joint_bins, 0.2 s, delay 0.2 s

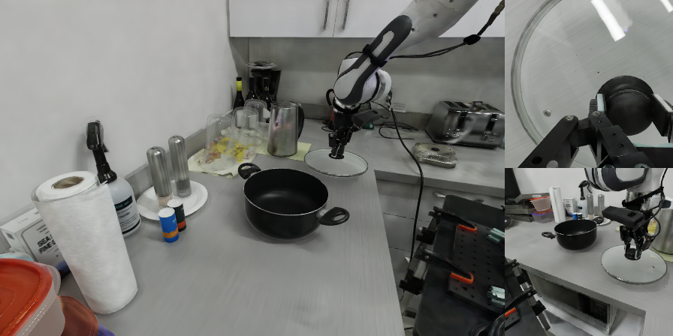R joints -20 31 -3 -114 2 145 -15, 553 -241 90, -1 1 -100, 18 98 1, 46. Camera 254 646 492, 56 -68 -48, -77 -64 1

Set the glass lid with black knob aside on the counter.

123 135 128 140 129 123 123 16
